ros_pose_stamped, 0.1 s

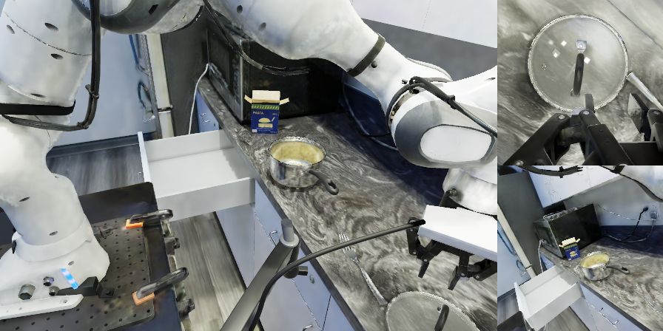R 603 -357 139, -1 -1 -100, -57 82 0, 41. Camera 180 -556 582, 32 78 -54, 93 -38 0
pose: {position: {x: 0.6033, y: -0.3568, z: 0.1391}, orientation: {x: 0.300, y: -0.954, z: 0.003, w: 0.004}}
gripper: {position: 0.0412}

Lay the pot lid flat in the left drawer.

pose: {position: {x: 0.6133, y: -0.3788, z: 0.1401}, orientation: {x: 0.309, y: -0.951, z: 0.005, w: 0.002}}
gripper: {position: 0.0406}
